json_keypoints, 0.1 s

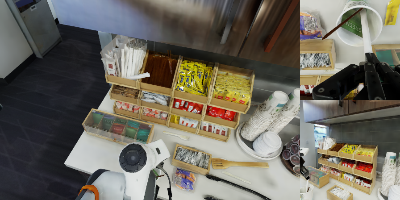R 422 127 176, 37 1 -93, -1 100 1, 5. Camera 128 22 947, 60 22 -77, 35 -94 1
{"arm": {"points": [377.8, 125.7, 287.5, 422.5, 114.2, 176.0, 422.3, 138.9, 176.2]}}

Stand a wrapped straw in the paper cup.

{"arm": {"points": [377.7, 125.6, 287.3, 422.4, 116.3, 175.9, 422.3, 136.4, 176.0]}}
